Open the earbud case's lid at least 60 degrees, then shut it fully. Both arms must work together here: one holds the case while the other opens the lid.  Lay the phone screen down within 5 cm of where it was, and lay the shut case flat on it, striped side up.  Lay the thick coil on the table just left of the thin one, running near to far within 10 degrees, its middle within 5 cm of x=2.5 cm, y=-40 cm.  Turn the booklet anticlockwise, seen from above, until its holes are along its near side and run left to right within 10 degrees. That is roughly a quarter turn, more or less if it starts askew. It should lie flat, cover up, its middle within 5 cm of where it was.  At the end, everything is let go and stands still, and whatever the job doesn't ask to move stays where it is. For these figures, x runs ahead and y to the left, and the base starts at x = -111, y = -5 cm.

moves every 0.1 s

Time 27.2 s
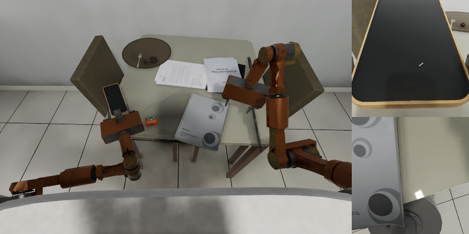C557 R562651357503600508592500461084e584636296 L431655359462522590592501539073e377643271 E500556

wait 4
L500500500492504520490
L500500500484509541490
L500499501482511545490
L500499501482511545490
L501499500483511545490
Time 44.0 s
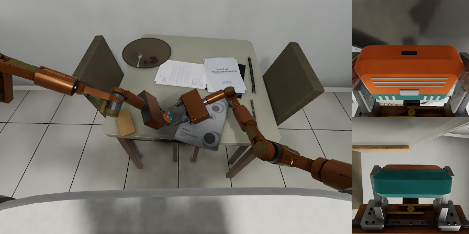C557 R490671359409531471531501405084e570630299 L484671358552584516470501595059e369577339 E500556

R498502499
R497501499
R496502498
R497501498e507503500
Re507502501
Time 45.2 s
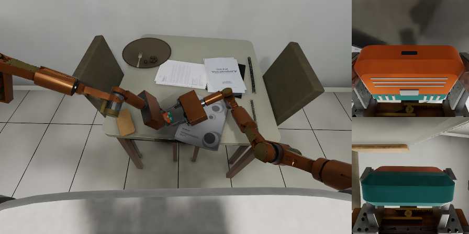C557 R488671358409531471531501405078e571631299 L484671358552584516470501595059e369577339 E500556

R501500500500500500493
R501500500500500500493
R500500500500500500493
R500500500500500500493
R500500500500500500493
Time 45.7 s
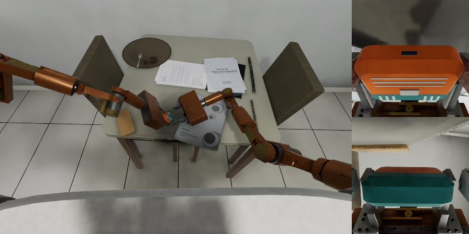C557 R488671358409530471531501405066e571631299 L484671358552584516470501595059e369577339 E500556

R500500500500500500493
R500500500500500500493
R500500500500500500493
R500500500500500500493
R500500500500500500495
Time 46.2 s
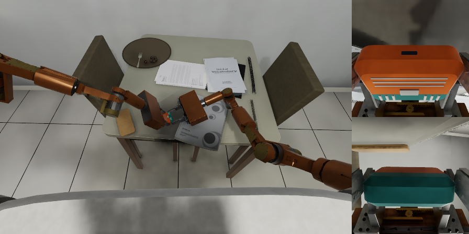C557 R488671358409530471531501405059e571631299 L484671358552584515470501595059e369577339 E500556

R500500500500500500495
R500500500500500500507
hold
hold
hold
R501499501502500493500
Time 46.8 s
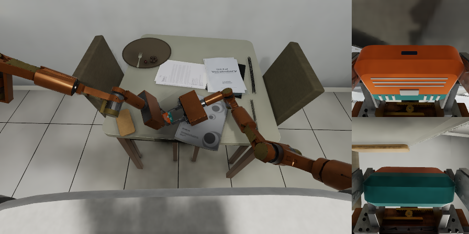C557 R488671358410532471531501405059e571631298 L484671358552584515470501595059e369577339 E500556

R502499501504500485500
R502499500505500483500
R501499500505500483500
R502498501505500483500e505502500
R502498500505500483500e508502504
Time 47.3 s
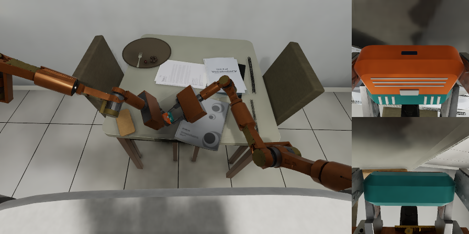C557 R489671358424561476531500405059e569632296 L484672357552584515470501596059e369577339 E500556

R503498501505500483500
R502498502505500483500
R502498501505500483500
R502497501505500483500e502495512
R501497501506500482500e503493515
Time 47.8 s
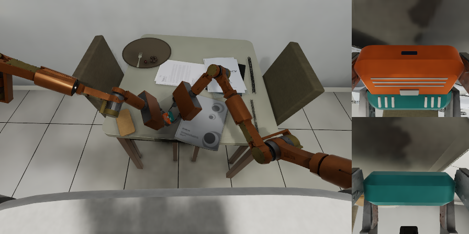C557 R490669358448584483531500405059e568630300 L484672357552584515471501596059e369577339 E500556

R502497502506500482500
R502497502505500483500
R501496501505500483500
R500496501505500483500e492486517
R500497501505499483500e492484518
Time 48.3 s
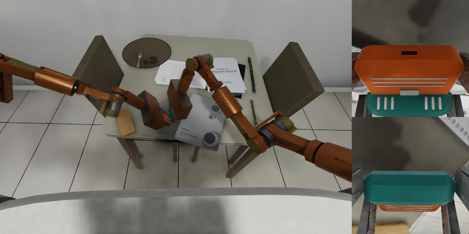C557 R490668358478597492531500405059e563623307 L485671357552584515471500596059e369577339 E500556

R501497501506499483500
R500495502506500483500
R499496501505500483500
R499496501505500483500
R499497501503500490500
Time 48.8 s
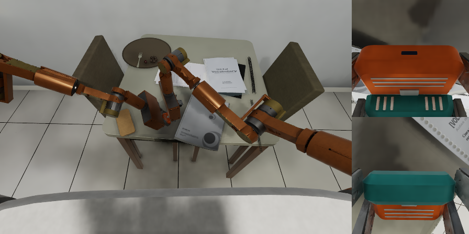C557 R490667358507600502531500405059e553614312 L484671358552584516471500596059e369577339 E500556

R499498501e500495505
Re504499504
hold
hold
hold
R501501500498500507500
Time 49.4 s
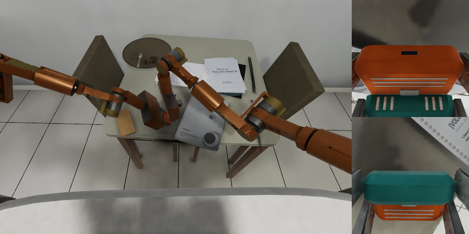C557 R490667358507600502531500405059e554614312 L484671358552584516471500596059e369577339 E500556

R501502500496500515500
R502504500495500518500
R501504500495500517500
R501504499495500517500
R500504499495500518500e527515496
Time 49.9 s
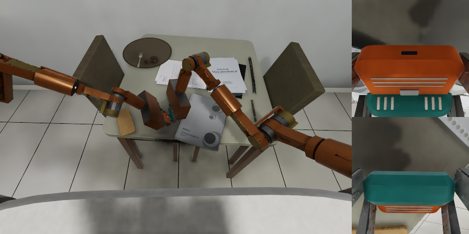C557 R490668358475597492531500405059e566623309 L484671358552584516471500596059e369577339 E500556

R500504499494500517500e527513496
R501502501494500517500
R500503500495500517500
R499503499495500517500
R499502499495500518500
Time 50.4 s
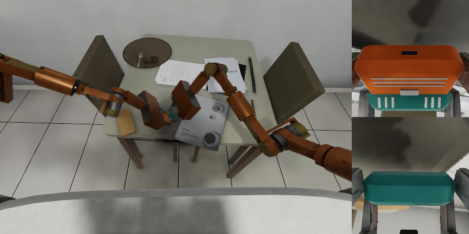C557 R490669358446583483531500405059e576630305 L484672358552584516470501595059e369577339 E500556

R499502499495500518500
R500503499495500517500e516508493
R498503499495500517500e514506494
R499503500494501518500
R498501499495500518500
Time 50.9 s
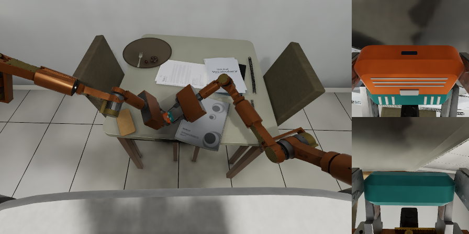C557 R489671358423558475531501405059e582633301 L484672358552584516470501595059e369577339 E500556

R498501498495500517500
R498502499495500517500
R497501499495500517500
R497500499494500518500
R496500499495500517500
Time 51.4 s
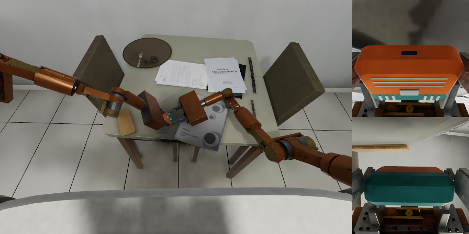C557 R488672358408527471531501405059e581633302 L484672357551584515470501595059e369577339 E500556

R496500500495500517500
R497499500497500510500
R499497502
R500499500
hold
